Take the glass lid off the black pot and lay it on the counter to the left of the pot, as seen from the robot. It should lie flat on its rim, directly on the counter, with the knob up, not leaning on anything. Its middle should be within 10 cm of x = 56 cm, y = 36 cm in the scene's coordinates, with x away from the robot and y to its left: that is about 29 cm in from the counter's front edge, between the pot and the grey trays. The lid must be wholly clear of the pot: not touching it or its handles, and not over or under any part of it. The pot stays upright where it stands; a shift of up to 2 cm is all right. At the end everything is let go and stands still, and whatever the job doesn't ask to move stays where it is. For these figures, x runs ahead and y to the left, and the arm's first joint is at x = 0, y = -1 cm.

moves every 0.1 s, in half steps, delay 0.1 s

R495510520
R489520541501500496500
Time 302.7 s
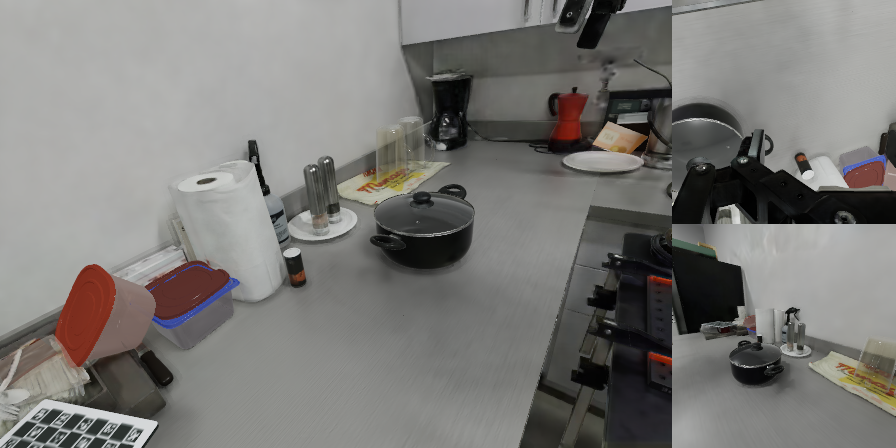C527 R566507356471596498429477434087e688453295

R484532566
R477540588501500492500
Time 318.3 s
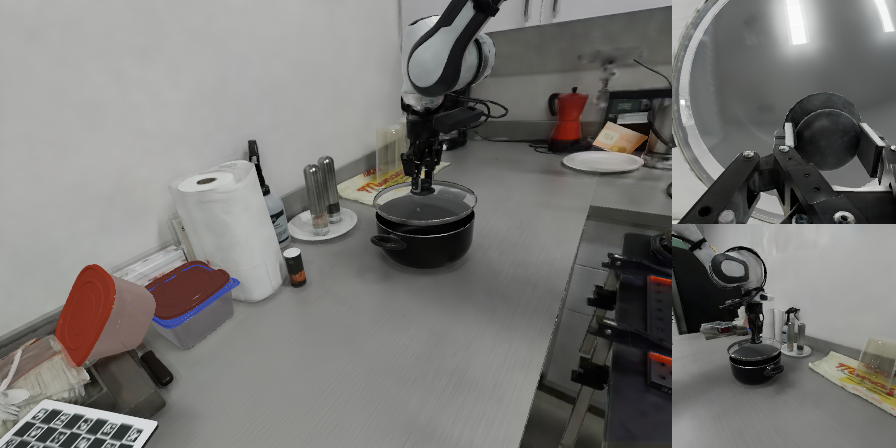C527 R544578438500600500425500434047e610448363

R504468502
R502474502
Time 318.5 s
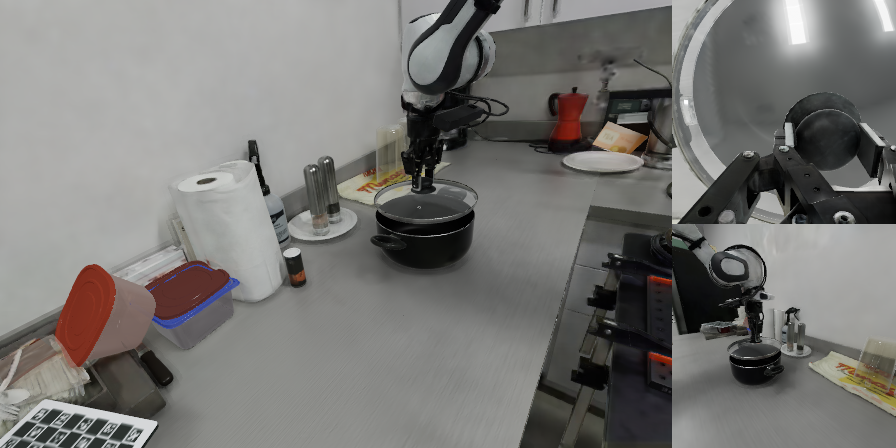C527 R544576438500600500424500435047e611448363

R500486500
hold
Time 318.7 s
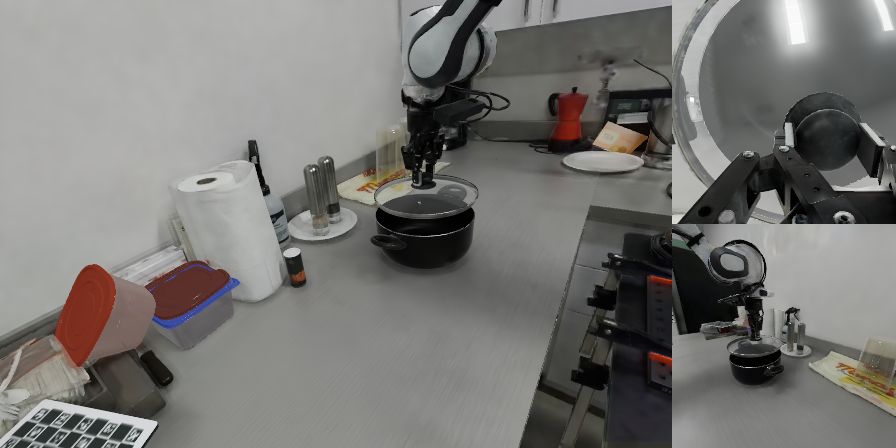C527 R544573438500600501424501435047e611447362

R500506500
R500510500
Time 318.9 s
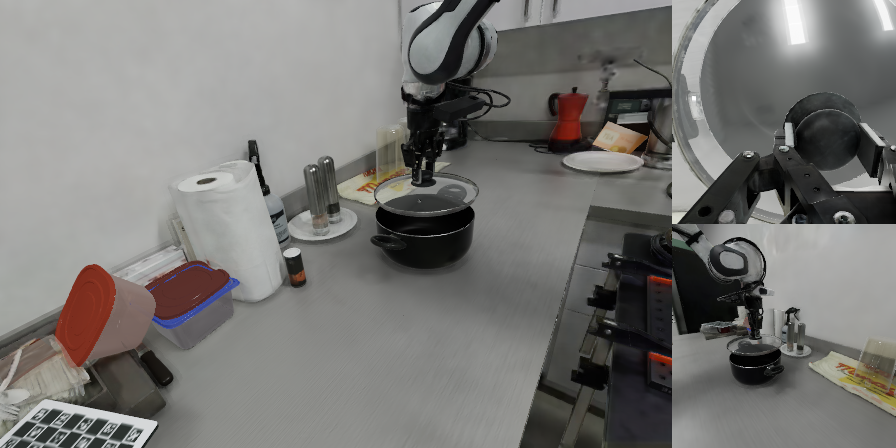C527 R544572438500600501424501435047e612446361

R500508502
R498506502
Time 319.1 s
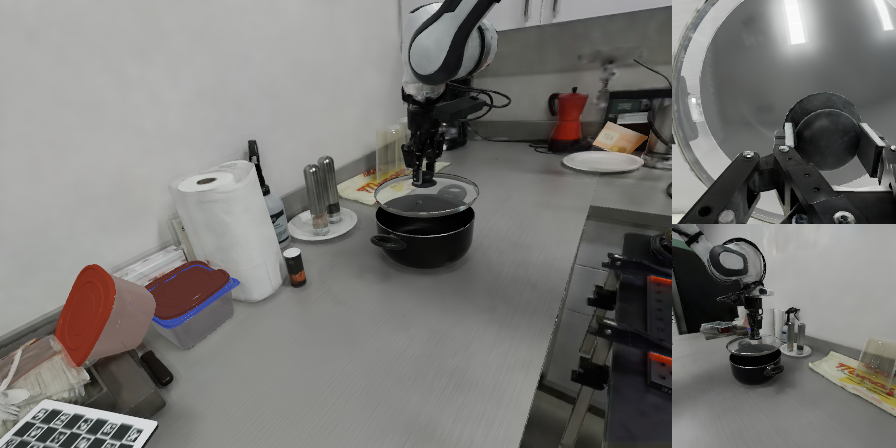C527 R545573438501600501424501435047e612446361

R498506504
R498504504
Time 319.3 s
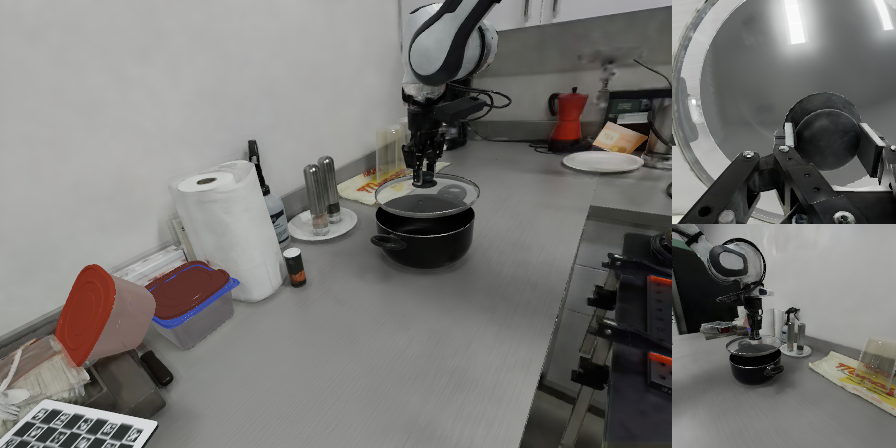C527 R545573437501600500424501435047e612446361

R484504486
R470504466
R453504442
R443502426
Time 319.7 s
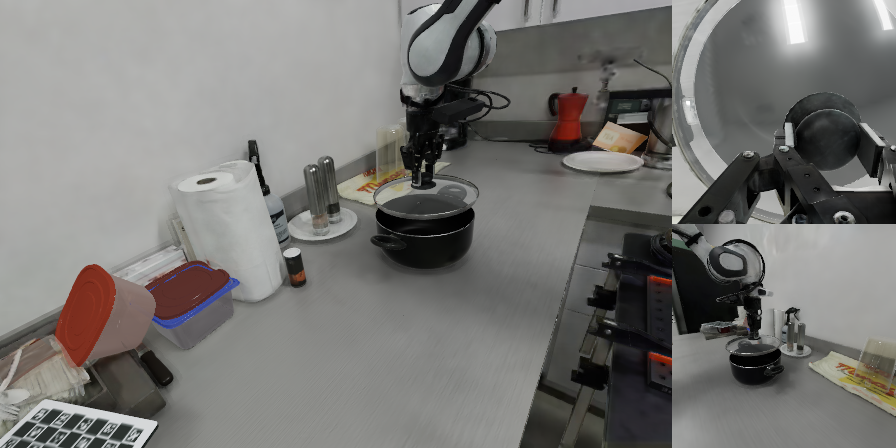C527 R543573435501600500424501435047e611446361

R438500418
R455498440
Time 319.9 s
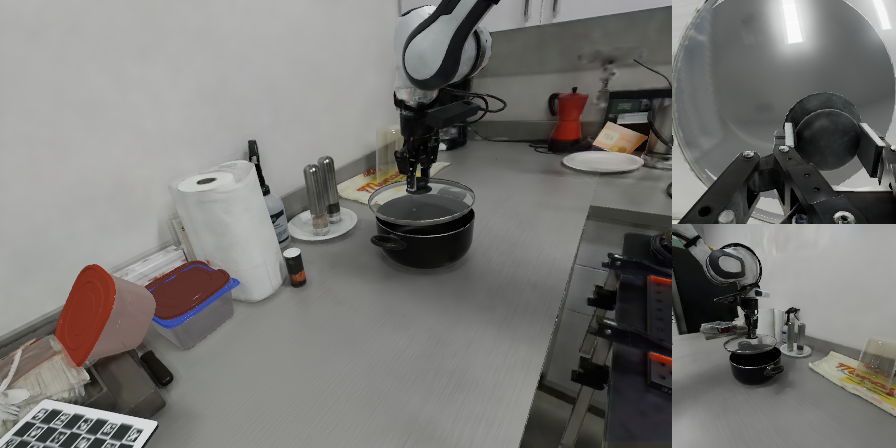C527 R539574430502600500424501435047e610446359

R457494440
R459492440
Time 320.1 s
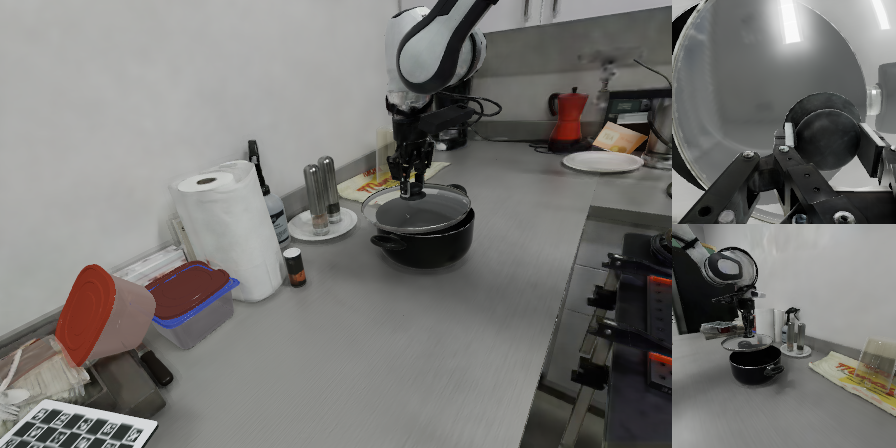C527 R535575424502600500424502435047e608446358

R452492431
R459490438
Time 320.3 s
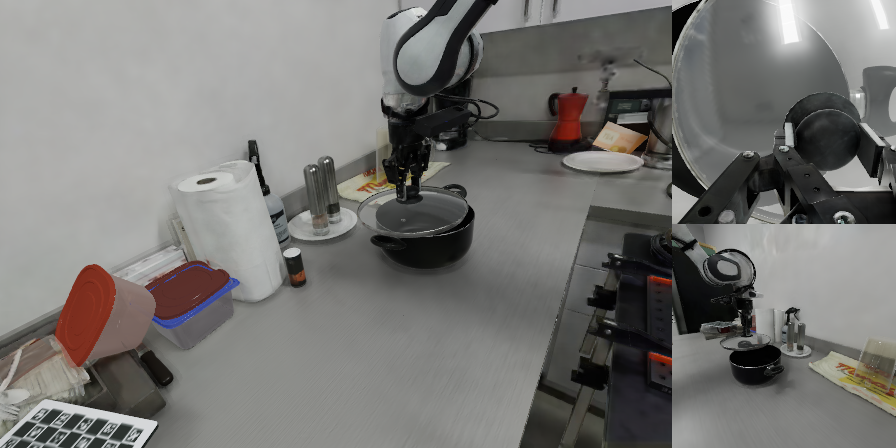C527 R532575420502600500424502435047e607446357

R456490434
R454488432
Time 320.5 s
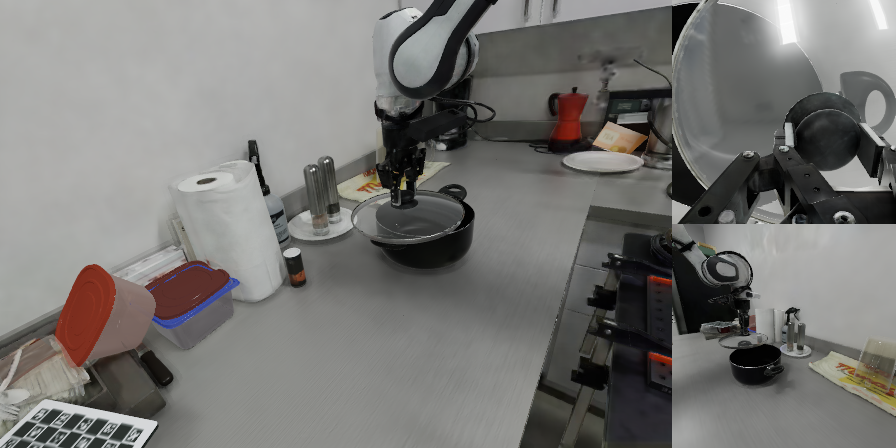C527 R528575415502600500424502435047e606446355

R451488425
R460488436
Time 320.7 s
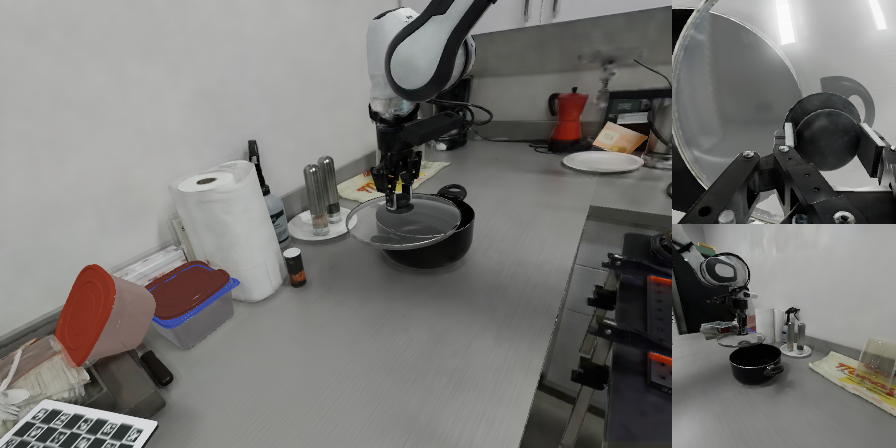C527 R525575411502600500424502435047e606446354

R456490434
R456490432
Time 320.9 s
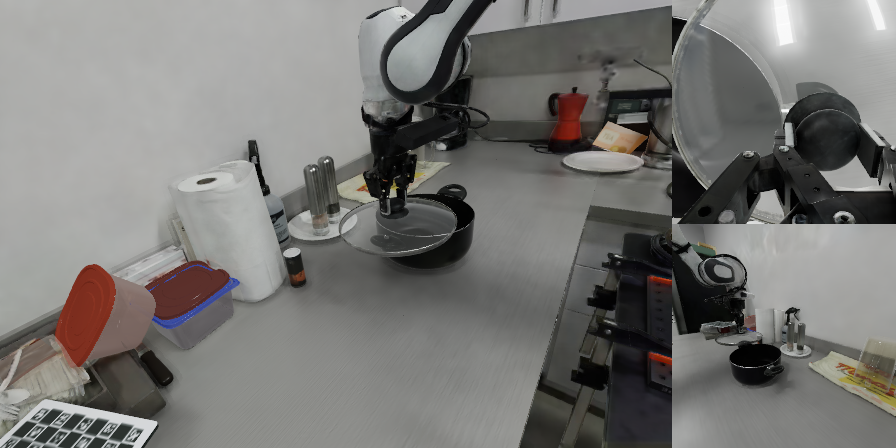C527 R521575405502600500424502435047e605446353

R449490425
R457490438
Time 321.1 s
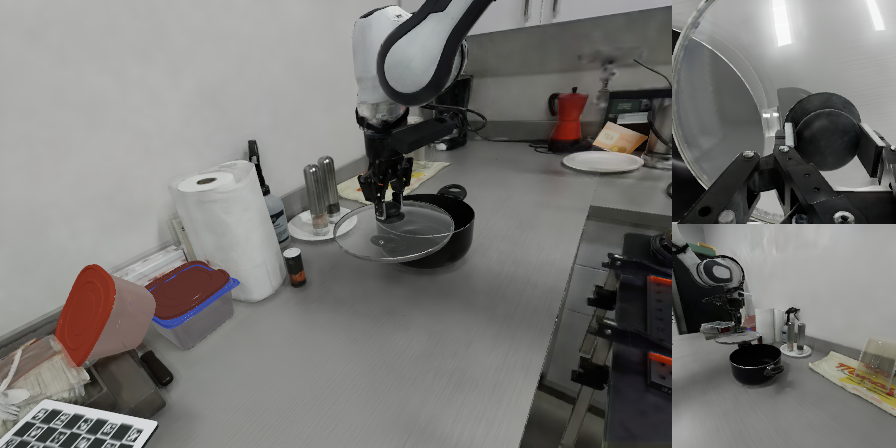C527 R518575401502600500424502435047e604446351

R453490438
R450492437
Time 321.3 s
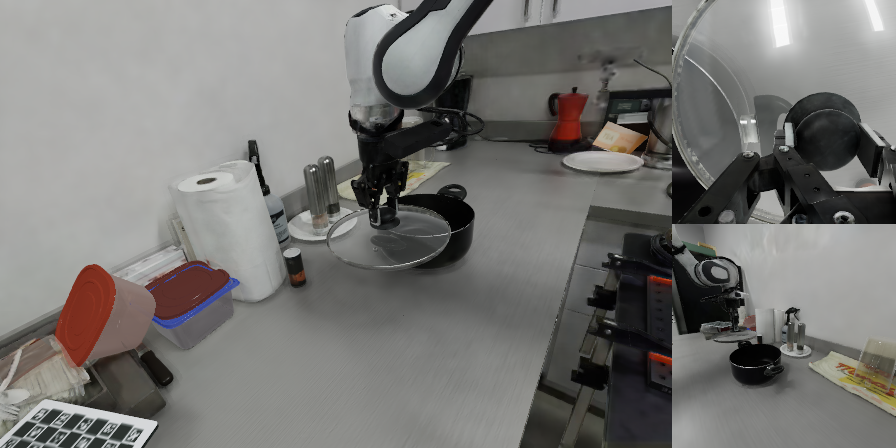C527 R515575395502600500424502435047e603446350

R442492430
R449492443
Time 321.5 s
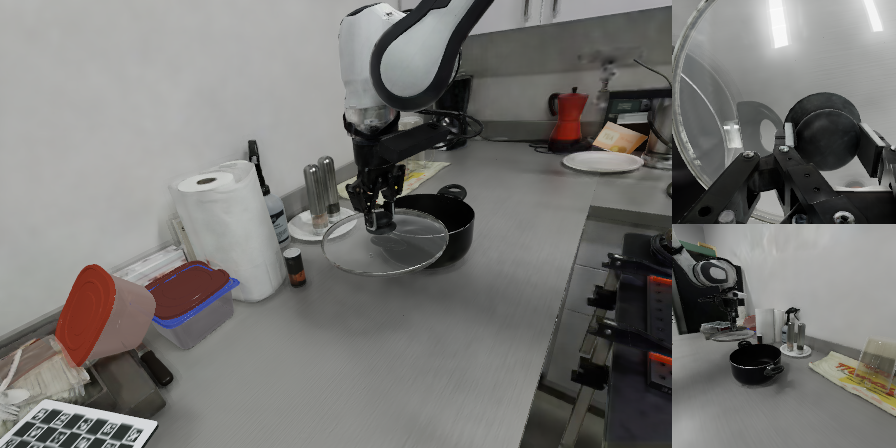C527 R512574390502600501424502435047e602446348

R443494440
R439496440
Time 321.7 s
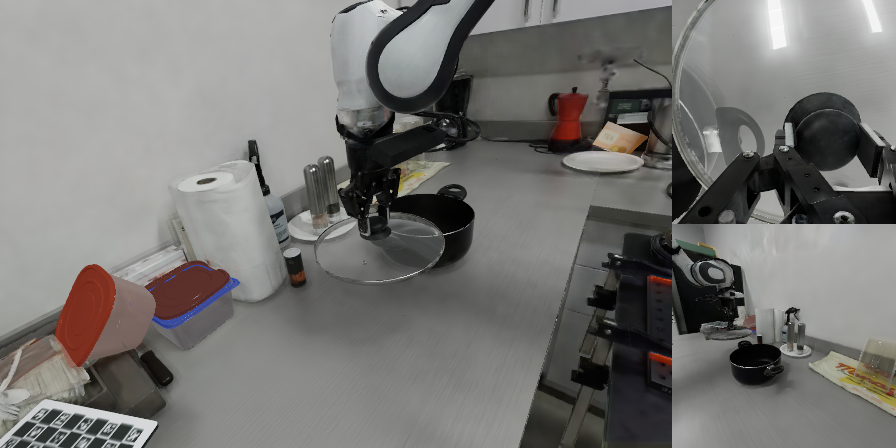C527 R509574385501600501424502435047e602446347

R434500433
R443502444
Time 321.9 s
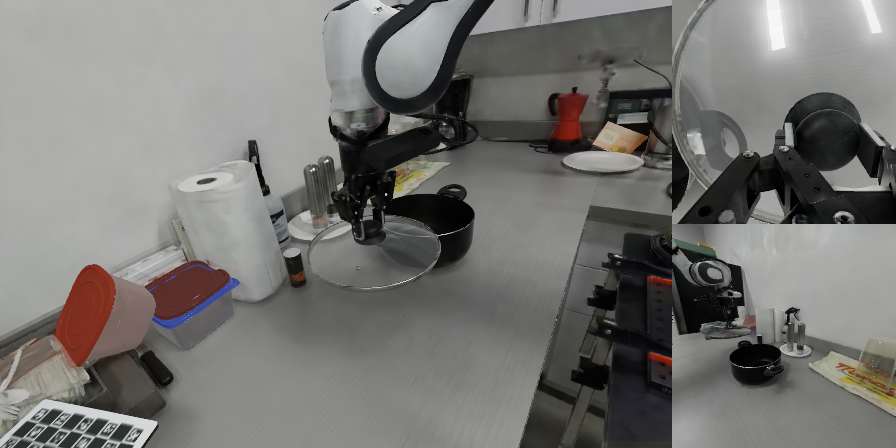C527 R505573380501600501424501435047e601446346

R441502440
R439502438
